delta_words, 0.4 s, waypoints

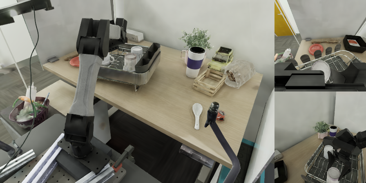R -189 454 957, -68 43 60, 67 2 75, 63. Camera 784, 1 61 79, 100 -1 0

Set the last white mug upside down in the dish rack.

R right 1 tipaway 0 open 11
